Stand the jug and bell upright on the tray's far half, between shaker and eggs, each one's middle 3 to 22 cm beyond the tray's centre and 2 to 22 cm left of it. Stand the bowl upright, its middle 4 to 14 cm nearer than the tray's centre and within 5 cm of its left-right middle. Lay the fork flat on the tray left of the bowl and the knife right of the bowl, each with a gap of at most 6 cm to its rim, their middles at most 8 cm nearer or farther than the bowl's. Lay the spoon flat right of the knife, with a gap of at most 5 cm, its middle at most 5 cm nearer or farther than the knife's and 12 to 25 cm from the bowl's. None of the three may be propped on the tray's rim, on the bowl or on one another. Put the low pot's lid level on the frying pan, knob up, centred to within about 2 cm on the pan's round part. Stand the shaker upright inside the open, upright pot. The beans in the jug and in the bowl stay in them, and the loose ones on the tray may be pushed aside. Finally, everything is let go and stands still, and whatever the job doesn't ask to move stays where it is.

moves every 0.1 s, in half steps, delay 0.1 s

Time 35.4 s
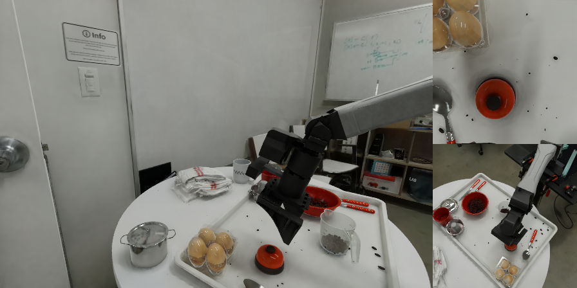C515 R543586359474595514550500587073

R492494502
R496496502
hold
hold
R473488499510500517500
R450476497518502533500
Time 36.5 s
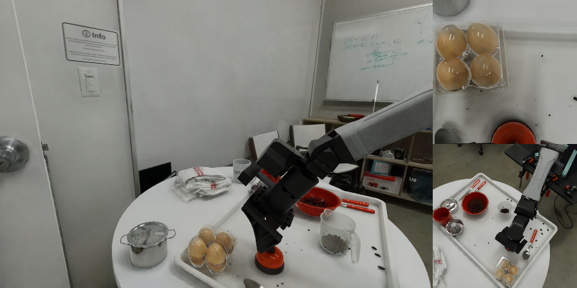C515 R529594360452584527550501587073

R529574506496502487500
R525550506498502490500
R518528505497502495500
R513512505
R513510505
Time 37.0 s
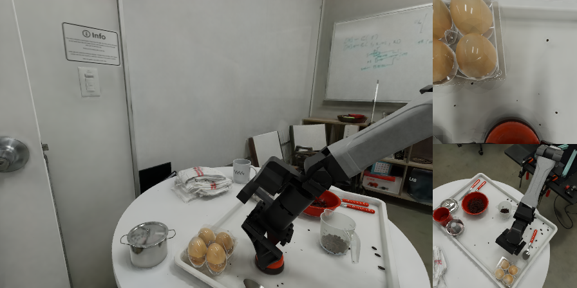C515 R531602359456586525550500587073

R513510505
R513510505
R512510503
R512510503
R512510503
R511508504
R508504503
R507504501
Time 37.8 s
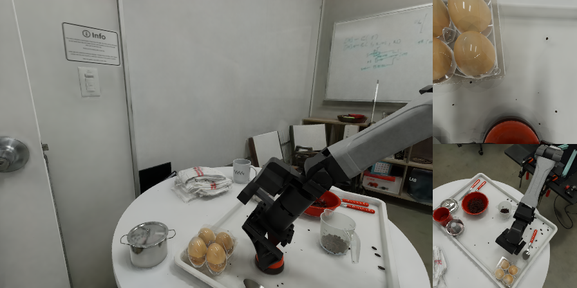C515 R531602359456586526550500587073

R507504501
R507504501
R507504501
R507504501
R507504501
R507504501
R507504501
R507504501
R507504501499500498476
R507504501499500498476
R505504497499500498486
R504504494499498498487
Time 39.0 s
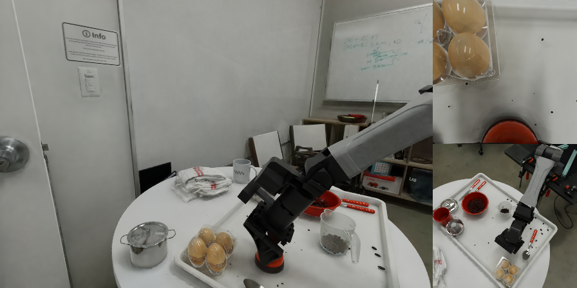C515 R532602360456586527551499586063

R489466501501498506487
R472428507505498515487
R457378521509500523490
R441328535512500530490
R462340574509502524490
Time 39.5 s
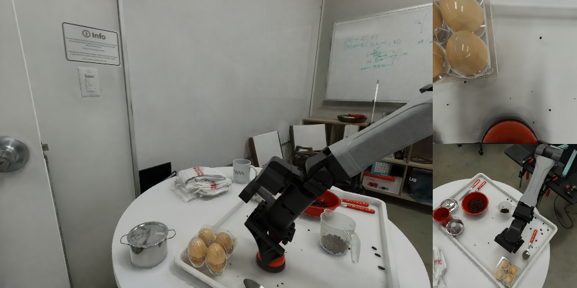C515 R534601361458587526551499586063

R479360614509502520490
R504392642509504514490
R520422654509504509490
R518462626509500509490
R514506591507494506490
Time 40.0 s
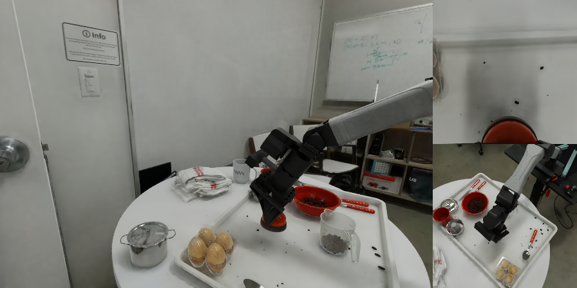C515 R540588388458585531559500581063

R509542542504492503490
R496554511504490503490
R491544491503490501490
R491536486500490500490
R488526488502492499490
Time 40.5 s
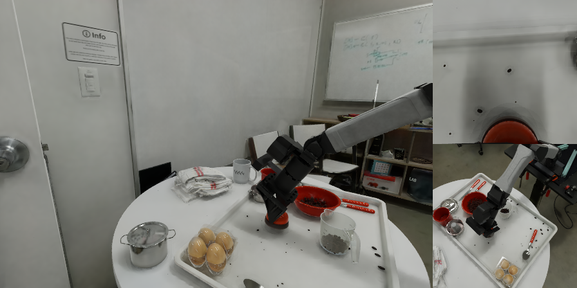C515 R546599393459586530559500581063

R487520491502492499490
R486514493502494499490
R484512494503494501490
R482504495503494501490
R482502495503494501490
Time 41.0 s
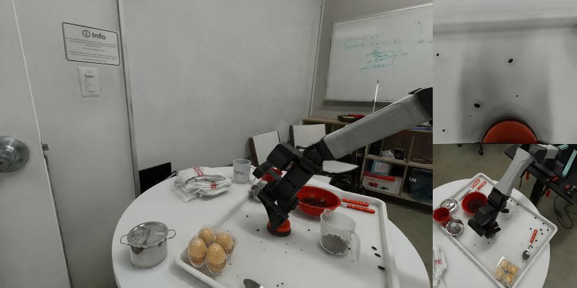C515 R547602392460587529558500581063

R482502495503494501490
R482502495503494501490
R482502495503494501490
R482500495503494501490
R483500497
R487500495
R490500494
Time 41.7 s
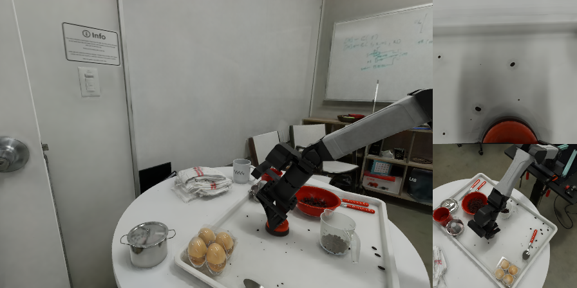C515 R545602393460587529557499582063

R495500494
R497500495
R497500495
R498500496
R498500496
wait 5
R499500498498500501514
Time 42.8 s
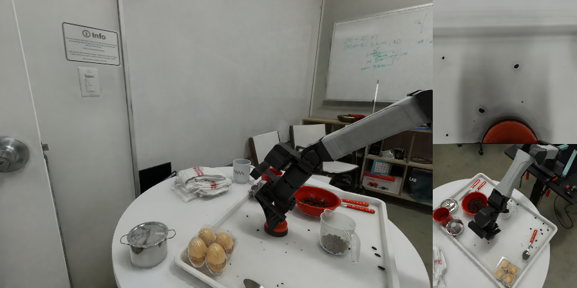C515 R545602392459587529556499583063

R500500500498500501511
R500500500498500501510
R504500503
R499462507504502505500
R494424512507502510500
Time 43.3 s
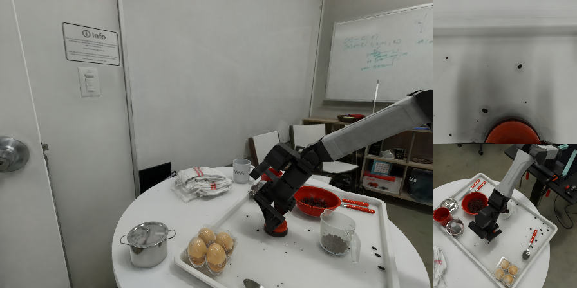C515 R544602392459587528555499583074

R493376512511502515500
R491328513515502522500
R507300506515506522500
R524292495512508521500
R553330481507512514460
R574376474505516511460
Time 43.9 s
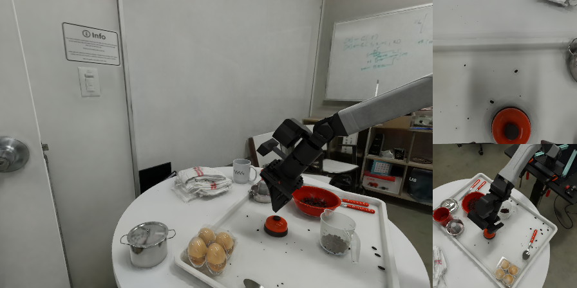C515 R547578389454583531556501583059

R592414465501522506474
R598430464499524507500
R595428468502528510509
R594420470504530513500
R599422475506532513500
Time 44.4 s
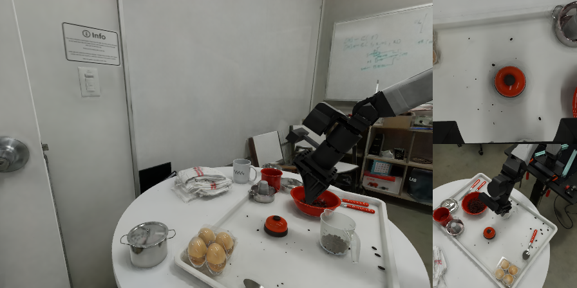C515 R566572375459587528564505577033

R603432480506532513500
R601458485504530509500
R600480488502526504500
R590510497502522499500
R580528504501518497500
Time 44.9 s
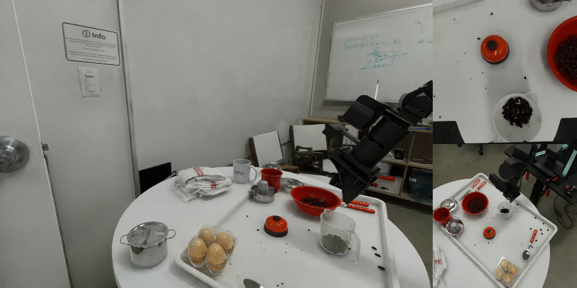C515 R585570368463588530573508567033

R560526514504514498500
R548516517504512500500
R527496520509508505500
R519488517509506505500
R514484515509504505500
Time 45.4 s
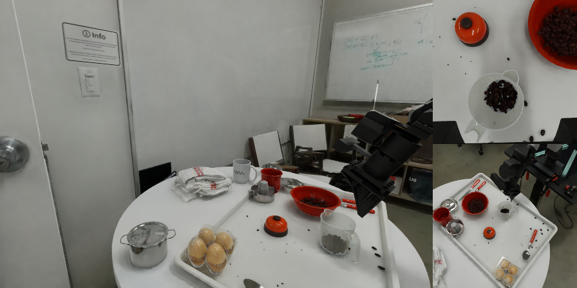C515 R592577368468590529577507563033

R512482516509504505500
R512482516509504505500
R512482516509504505500
R510480513508504503500
R503480512508502503500
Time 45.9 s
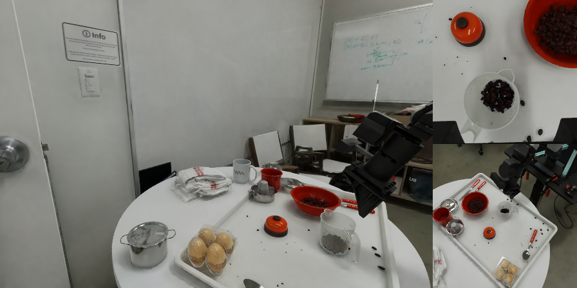C515 R593577369467589530578508562033

R501486506505500502500
R503494505
R504500503
hold
hold
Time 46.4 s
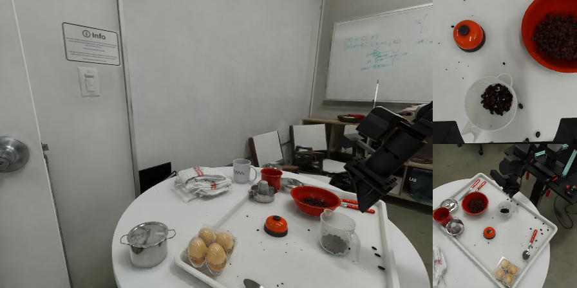C515 R593575370466588532578507563033

hold
hold
R492512526510502506500
R484522554518502514500
R483554552516502510500
R490592534
